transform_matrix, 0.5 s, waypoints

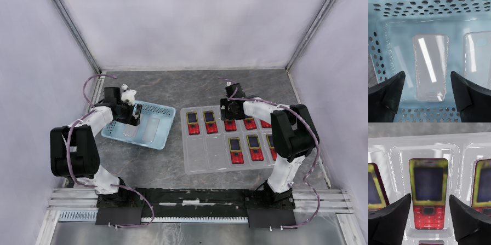R 395 -187 25, 48 1 -88, 3 -100 0, 63. L 361 313 59, 51 -14 -85, -29 -96 -2, 80. Camera -111 18 857, 50 3 -87, 1 -100 -3
right matrix: 0.878 0.030 0.478 0.395 0.028 -1.000 0.012 -0.187 0.478 0.002 -0.878 0.025; gripper: 0.063
left matrix: 0.811 -0.286 0.509 0.361 -0.253 -0.958 -0.135 0.313 0.527 -0.019 -0.850 0.059; gripper: 0.080

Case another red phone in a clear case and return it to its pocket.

right matrix: 0.875 0.027 0.483 0.398 0.024 -1.000 0.013 -0.188 0.484 0.000 -0.875 0.029
left matrix: 0.838 -0.287 0.465 0.351 -0.248 -0.958 -0.144 0.310 0.486 0.006 -0.874 0.040; gripper: 0.081
